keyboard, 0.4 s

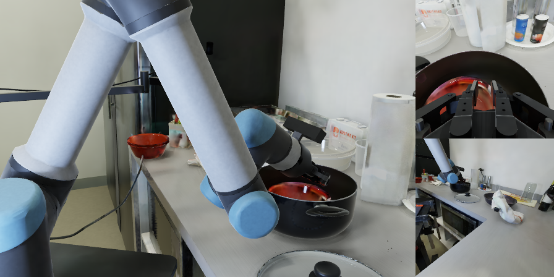R 261 334 830, 64 56 53, 57 11 -81, 21. Camera 455, 0 27 96, 100 0 0

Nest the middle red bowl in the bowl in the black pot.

> a13 r14 s12 i2 q5 j5
